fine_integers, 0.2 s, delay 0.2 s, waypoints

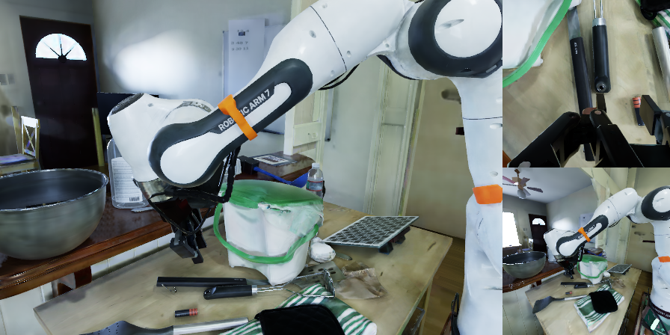R 502 225 153, -5 -38 -92, -61 74 -27, 40. Camera 7 617 518, 64 -72 -27, -74 -67 2
50152,22519,15330,9363,-27657,5222,3980

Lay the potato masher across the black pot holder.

49658,19933,11651,10112,-27297,6001,4033
